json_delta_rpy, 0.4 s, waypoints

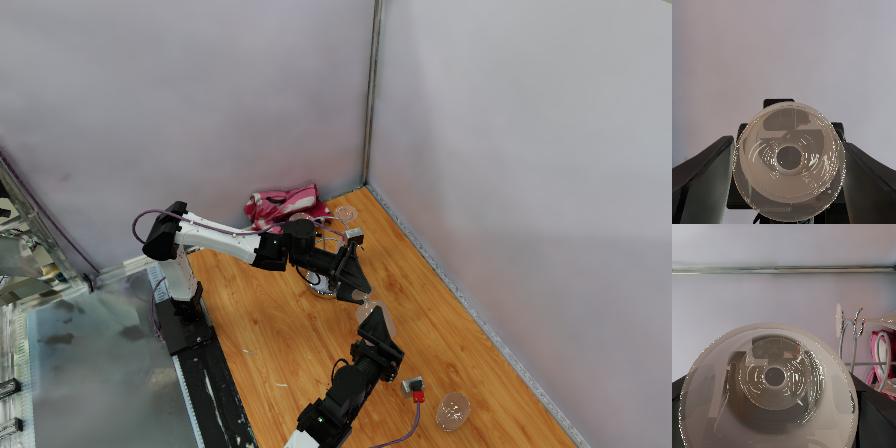R 369 -106 352, 88 47 0, -1 2 -100, 66. L 383 -33 354, 64 -76 -4, 0 -5 100, 56. Camera 88 -442 1174, 31 57 -76, 88 -47 0

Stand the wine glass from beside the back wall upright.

{"right": {"position": {"x": 0.9, "y": -0.8, "z": 1.0}, "rotation": {"roll": 0.8, "pitch": 0.2, "yaw": -0.4}, "grip": 0.28}, "left": {"position": {"x": -1.7, "y": -0.8, "z": -1.0}, "rotation": {"roll": 0.6, "pitch": 0.2, "yaw": -0.9}, "grip": 0.87}}
